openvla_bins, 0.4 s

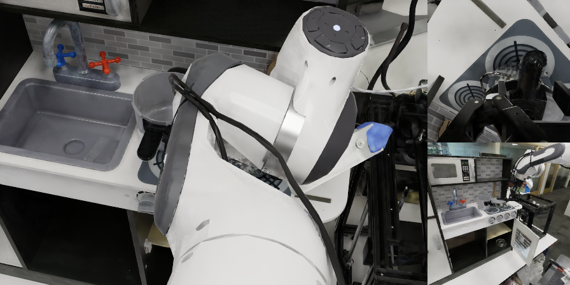R 86 16 884, -10 38 92, -87 42 -27, 58. Camera 776, 0 -64 -76

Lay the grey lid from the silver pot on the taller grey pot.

128 132 134 128 128 127 168
